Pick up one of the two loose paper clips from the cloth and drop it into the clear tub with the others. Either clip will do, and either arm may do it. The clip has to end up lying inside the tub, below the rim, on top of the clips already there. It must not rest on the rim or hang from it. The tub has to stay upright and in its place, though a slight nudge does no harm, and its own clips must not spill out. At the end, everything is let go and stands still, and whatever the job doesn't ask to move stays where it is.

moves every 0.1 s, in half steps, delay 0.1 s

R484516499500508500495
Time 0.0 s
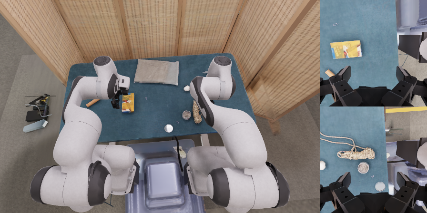C562 R565729378500600496500496400085e561642263 L441730381501600498496498400085e437643264

R466532499500518500495
R452550500502522500488
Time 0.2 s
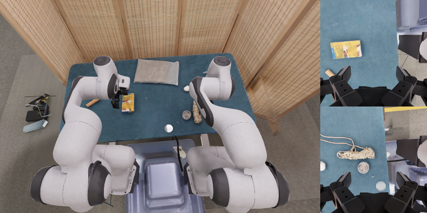C562 R563730378500600495495495400082e561642263 L441730381501600498496498400085e437643264

R452554502502524500492
R458552500502524500494
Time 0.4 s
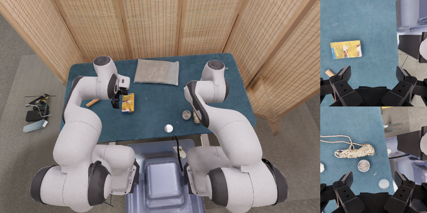C562 R556737378500600496484496401071e560642265 L441730381501600498496498400085e437643264

R458552500502524498492
R458556500502526498492
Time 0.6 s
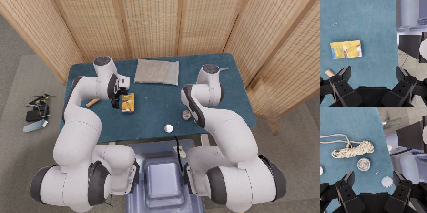C562 R552742378500600497475497403069e559641266 L441730381501600498496498400085e437643264

R460554498500524500494
R462556501500524500492
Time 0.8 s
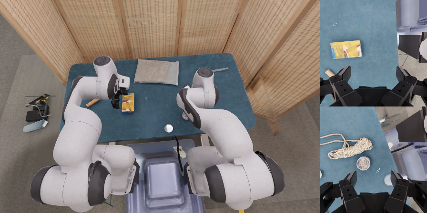C562 R548749377500600497466497406063e558640269 L441730381501600498496498400085e437643264

R462556503502524500492
R464558501502522500492
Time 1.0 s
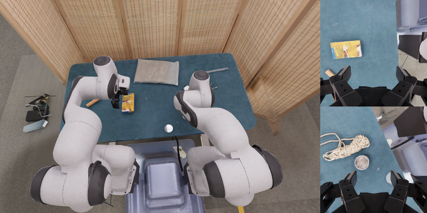C562 R545753377500600497459497409059e557639272 L441730381501600498496498400085e437643264

R466560499502524500491
R468560501502526500491
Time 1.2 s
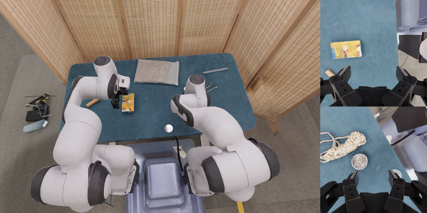C562 R541759377500600498452498412054e556637277 L441730381501600498496498400085e437643264

R468560501502524500494
R472562500502524500492
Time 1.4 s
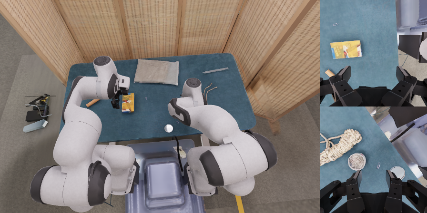C562 R538765376499600498444498418046e555636282 L441730381501600498496498400085e437643264

R476562502502524500492
R476562500502524498492
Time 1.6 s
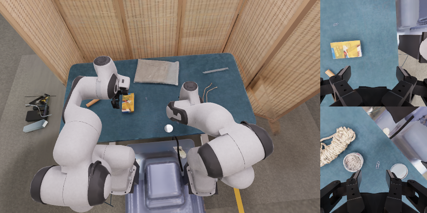C562 R534773376499600499435499424039e554635291 L441730381501600498496498400085e437643264

R480560502502522500500
R484556503502516500500
